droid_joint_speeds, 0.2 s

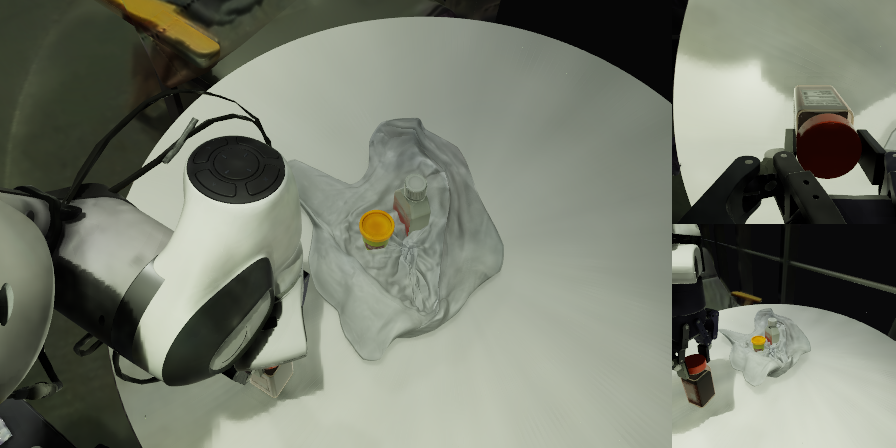R joints 27 -1 -21 -153 -1 151 90, 411 47 150, -3 1 -100, 99 13 -2, 44. Camera 249 -186 873, 40 33 -85, 63 -78 0

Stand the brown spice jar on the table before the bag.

[0.02, 0.18, 0.02, -0.04, 0.13, 0.21, -0.08, 0.96]
